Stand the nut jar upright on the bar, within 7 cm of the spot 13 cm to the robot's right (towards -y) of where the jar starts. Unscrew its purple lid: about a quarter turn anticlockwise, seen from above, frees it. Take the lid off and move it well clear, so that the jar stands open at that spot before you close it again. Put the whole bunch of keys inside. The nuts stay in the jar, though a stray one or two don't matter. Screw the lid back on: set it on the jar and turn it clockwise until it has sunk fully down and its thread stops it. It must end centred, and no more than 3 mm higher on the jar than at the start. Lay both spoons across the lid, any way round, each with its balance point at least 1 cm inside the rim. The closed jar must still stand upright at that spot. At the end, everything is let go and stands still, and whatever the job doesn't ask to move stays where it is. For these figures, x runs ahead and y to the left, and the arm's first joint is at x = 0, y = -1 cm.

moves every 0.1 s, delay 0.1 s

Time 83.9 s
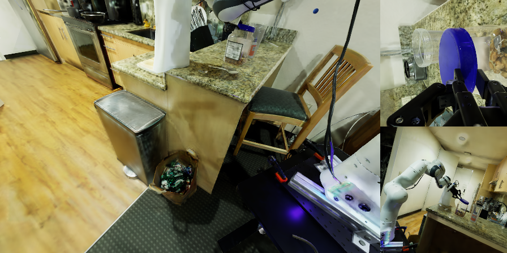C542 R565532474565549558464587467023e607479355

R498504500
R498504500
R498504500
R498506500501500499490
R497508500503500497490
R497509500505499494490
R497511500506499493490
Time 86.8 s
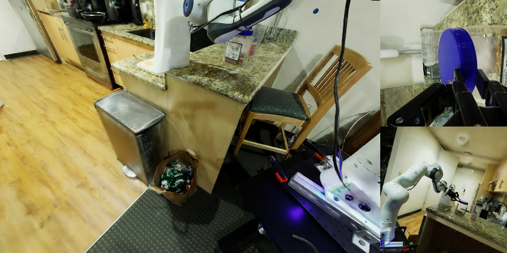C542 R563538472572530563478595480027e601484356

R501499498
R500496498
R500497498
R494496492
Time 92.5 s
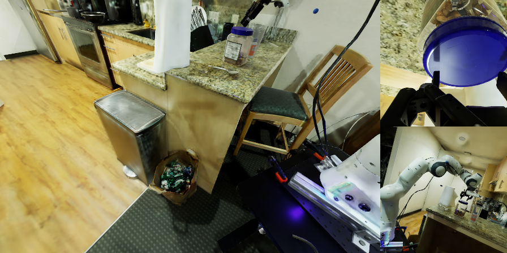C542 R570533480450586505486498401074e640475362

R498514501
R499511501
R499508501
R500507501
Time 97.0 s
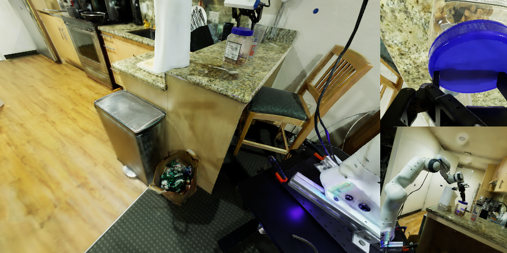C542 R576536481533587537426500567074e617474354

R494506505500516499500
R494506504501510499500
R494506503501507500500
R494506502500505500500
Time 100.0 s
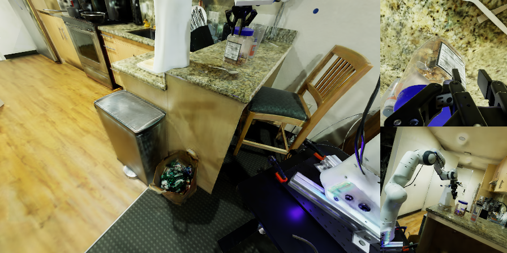C542 R558539456507595532400508496029e623464339

R497519482496474500500
R497520483496474500500
R497521484495474500500
R497522484495474500500
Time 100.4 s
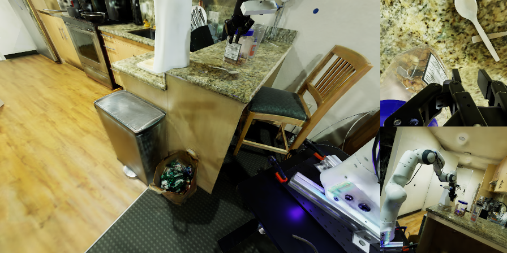C542 R556549451497596526406507466029e624463338

R496522485496474500500
R495522486496474500500
R494521488496475500500
R493519490496478500500
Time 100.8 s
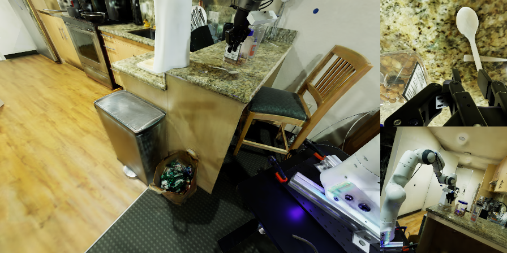C542 R555556447492598520417504445029e624463338

R493516493497481501500
R494509497498487501500
R494507499499490501500
R494505499499491500500
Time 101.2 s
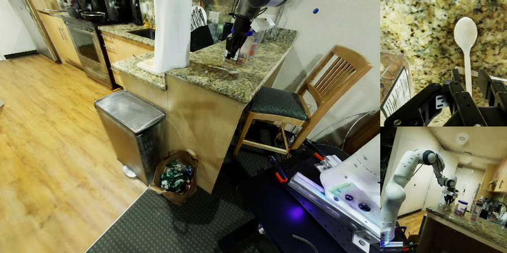C542 R554562444488598515428502430029e624463339

R493505499499491501500
R493505499498491501500
R494506499498491501500
R494506499499492501500
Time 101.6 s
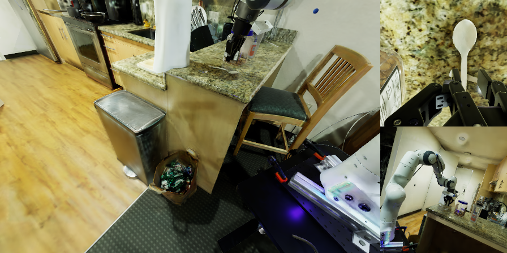C542 R553565443487598512435501424029e624464340

R495504500499493500500
R495501501499496500500
R495498502
R495496502
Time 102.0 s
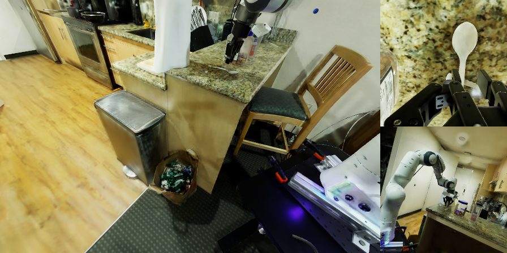C542 R553567442487599510439500421029e624464341

R495495503
R495495503
R496495503
R497496503
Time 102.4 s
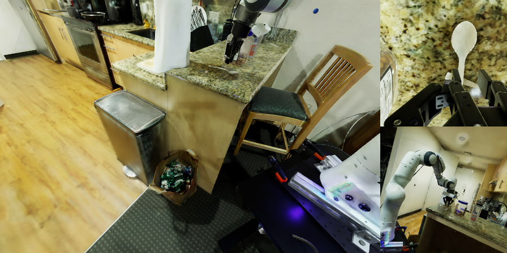C542 R552566442486599510439500421029e624464341

R498498502
hold
hold
hold
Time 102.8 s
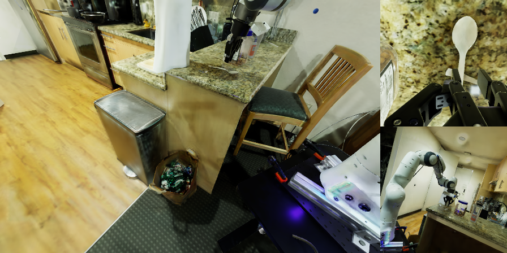C542 R552565443486599510439500421029e624465342

hold
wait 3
R500509500
R500517500
R500518500
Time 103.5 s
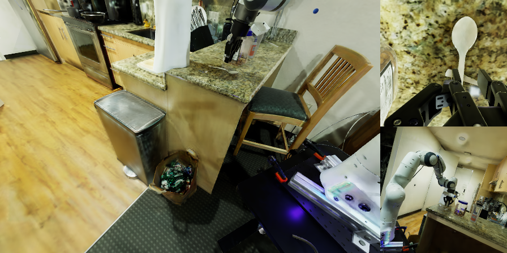C542 R552567443487599509439499421029e624465343

R500520501
R499519503
R499518503503499501500
R500513502503499501500
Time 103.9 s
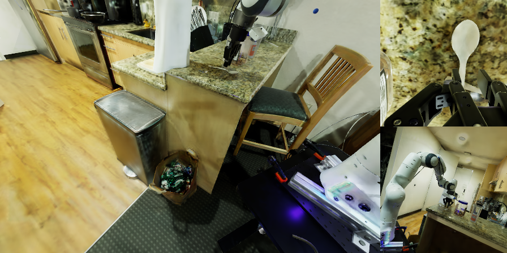C542 R552572443487599507439498421029e623466345

R501512502503500501500
R501511501503500500500
R501509501503500500500
R501510501503500500500
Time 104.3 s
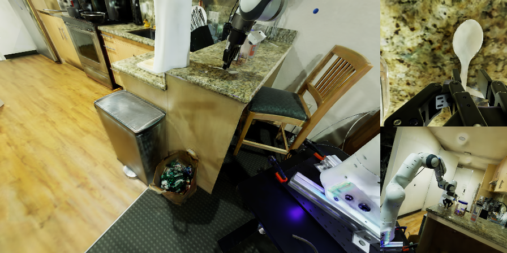C542 R551574443486599507440497420029e622467346

R501511502503500500500
R501511502504500500500
R501509502504500500500
R502506501504500500500
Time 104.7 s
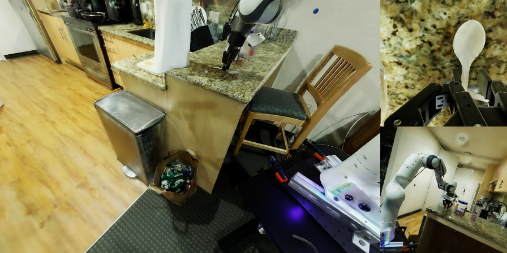C542 R551577443486599507439497420029e622468347

R502504501503500500500
R502503501503500500500
R503502500
R503501499
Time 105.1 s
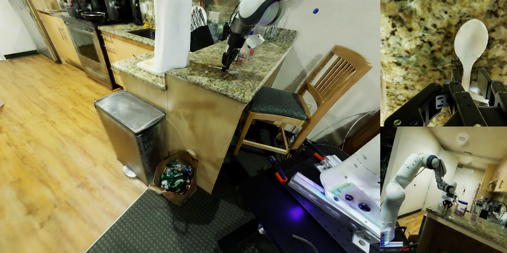C542 R551578444485598509440498420029e622468347

R503500499
R502499499
R502499498501501499471
R502499498500501499471
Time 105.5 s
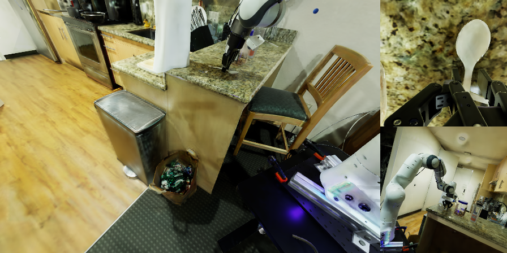C542 R551578444485598510440499420028e622468347

R502499498500501499475
R501499498500501499485
R500499498500501500491
R500499498500501500491
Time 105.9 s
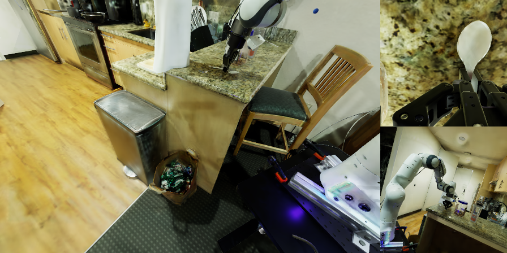C542 R551578444486598510440500420010e622468347

R500499499500501500491
hold
hold
hold
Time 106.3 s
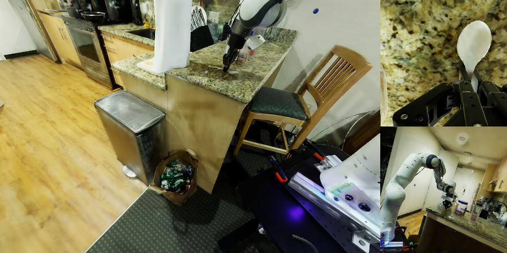C542 R551578443486598510439500421010e622467346

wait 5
R503479506500497500491
R506458512500494500491
R509438516499491500491
R510427519498490500491
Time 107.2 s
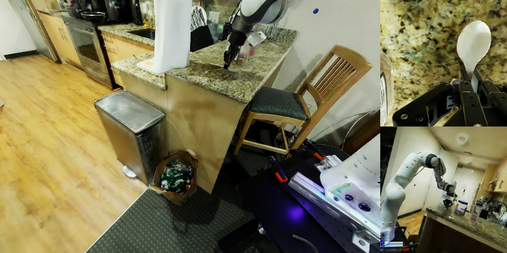C542 R553570446486598512441502419010e623466345

R510425519498489501491
R509427519497488501491
R509433520497488501491
R508436522497488501491
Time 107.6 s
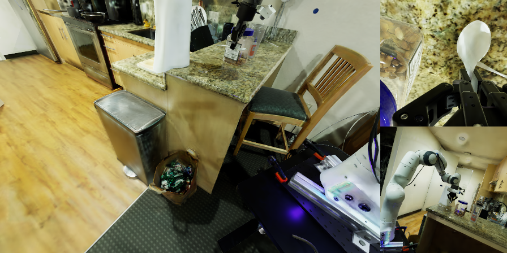C542 R556549450486598512448503415010e625464342

R510444528496488502491
R511451534496488502491
R513468542496488502491
R513484547496489502491
